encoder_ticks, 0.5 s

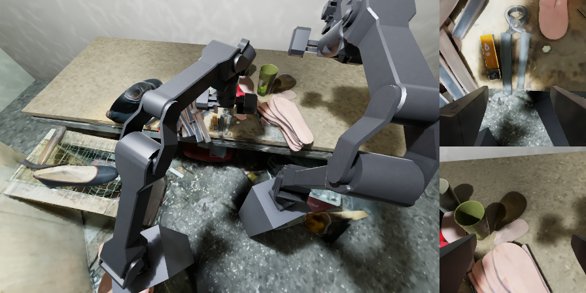R joints -35 71 74 -44 1 1, 288 -438 280, 61 -46 -65, -60 -80 0, 85. L joints -54 131 126 -70 -8 -25, 313 -162 118, 26 -12 -96, -47 -88 -1, 56. Camera -54 6 555, 48 -19 -86, -37 -93 0
1647,2851,2892,1545,2059,2060,85,1434,3541,3476,1252,1961,1768,56

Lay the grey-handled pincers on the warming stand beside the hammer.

1647,2851,2892,1545,2059,2060,86,1450,3594,3467,1361,1949,1797,57
